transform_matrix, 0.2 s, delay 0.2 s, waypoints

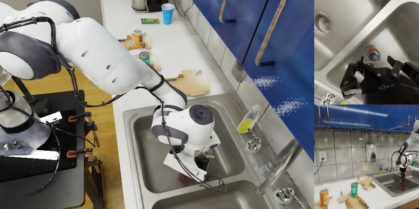R 598 -263 -4, -1 1 -100, -76 65 1, 87. Camera 407 -573 789, 14 62 -77, 97 -22 0
matrix: -0.651 -0.759 -0.006 0.598 -0.759 0.651 0.006 -0.263 0.000 0.008 -1.000 -0.004; gripper: 0.087

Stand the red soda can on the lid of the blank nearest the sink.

matrix: -0.642 -0.767 0.000 0.602 -0.767 0.642 0.001 -0.264 -0.001 0.001 -1.000 -0.029; gripper: 0.088
